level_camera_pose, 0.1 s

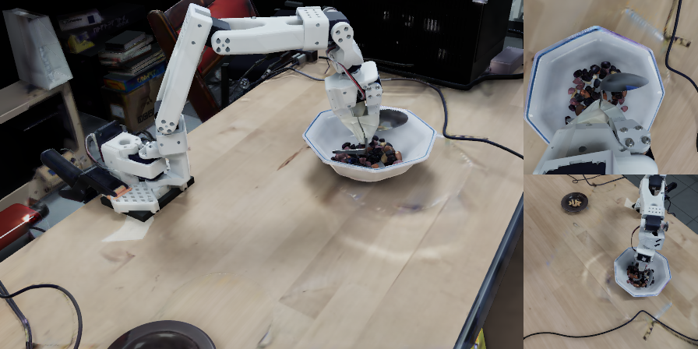R 123 370 622, 29 96 5, 95 -29 -10, 3. Camera 430, -4 57 82, 100 7 0
R531593406529596505595471490003

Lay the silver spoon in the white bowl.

R531596406530595505595471490000
